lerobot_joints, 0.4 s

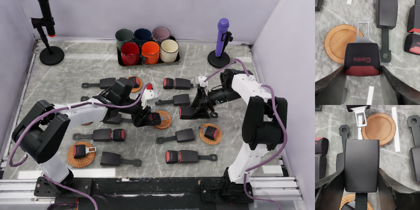R joints 1 107 74 -71 -61 -90, 294 -173 118, -12 87 -48, 98 2 -21, 49. L joints -36 96 51 2 40 17, 267 -5 98, 9 -86 -51, -96 -21 19, 50. Camera -165 12 963, 49 -4 -87, 2 -100 6
{"right_j1.pos": 0.8, "right_j2.pos": 106.8, "right_j3.pos": 74.1, "right_j4.pos": -70.7, "right_j5.pos": -61.1, "right_j6.pos": -90.0, "right_grip.pos": 55, "left_j1.pos": -36.3, "left_j2.pos": 96.5, "left_j3.pos": 51.1, "left_j4.pos": 2.2, "left_j5.pos": 40.1, "left_j6.pos": 17.5, "left_grip.pos": 57}

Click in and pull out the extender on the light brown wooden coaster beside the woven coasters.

{"right_j1.pos": 4.7, "right_j2.pos": 98.8, "right_j3.pos": 73.9, "right_j4.pos": -78.3, "right_j5.pos": -69.3, "right_j6.pos": -70.8, "right_grip.pos": 5, "left_j1.pos": -33.2, "left_j2.pos": 89.1, "left_j3.pos": 56.5, "left_j4.pos": -21.4, "left_j5.pos": 52.5, "left_j6.pos": 13.7, "left_grip.pos": 9}
